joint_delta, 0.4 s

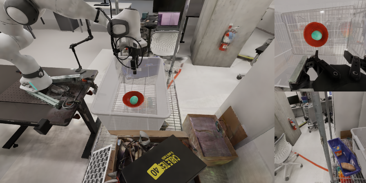R joints -6 40 19 -80 -23 120 19, 739 67 244, 8 -13 -99, 0 99 -13, 79. Camera 844 -593 720, -10 70 -71, 99 14 0

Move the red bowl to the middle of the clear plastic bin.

R443439549508582442419509
